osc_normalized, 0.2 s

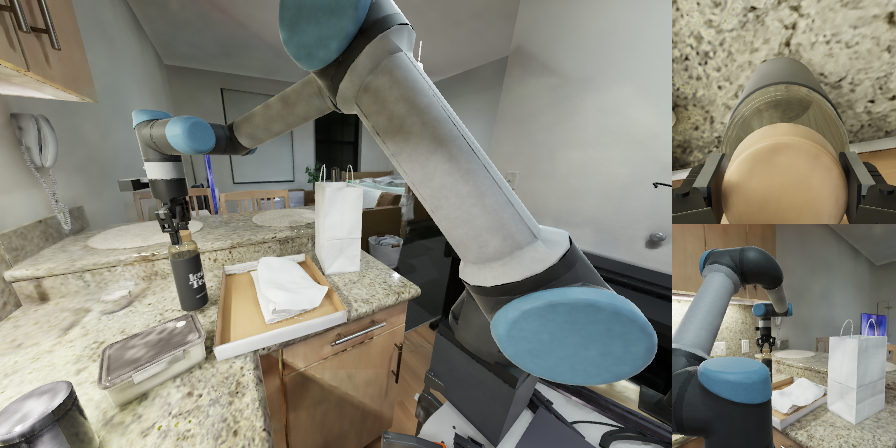R 550 519 117, -1 -1 -100, 96 -27 -1, 48. Camera -130 440 323, 82 -50 -29, -52 -86 1

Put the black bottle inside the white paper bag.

[0.000, 0.000, 0.000, 0.000, 0.000, 0.000, 0.81]
